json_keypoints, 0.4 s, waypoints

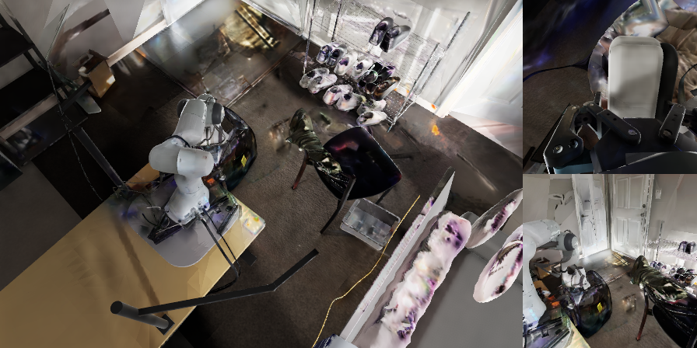R 436 288 -380, -1 0 -100, 66 75 0, 88. Camera -357 -661 1504, 38 29 -88, 61 -79 1
{"arm": {"points": [437.0, 287.8, -260.4, 400.8, 247.4, -380.2, 471.3, 328.6, -380.6]}}

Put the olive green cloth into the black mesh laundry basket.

{"arm": {"points": [436.5, 291.4, -120.3, 401.5, 250.3, -240.3, 471.7, 332.3, -240.2]}}
